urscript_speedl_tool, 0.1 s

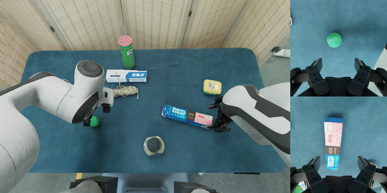R 264 703 197, -38 92 8, -20 0 -98, 76. L -266 701 210, -33 94 -13, 9 -10 -99, 68. Camera 856, -2 92 39, 100 2 0

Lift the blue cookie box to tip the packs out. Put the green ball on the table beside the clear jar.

speedl(in_tool([0.103, -0.038, 0.168, 0.06, -0.48, 0.12]), a=5) # right
rq_move(27) # right
speedl(in_tool([0.058, -0.038, 0.153, -0.17, -0.40, -0.16]), a=5) # left
rq_move(51) # left
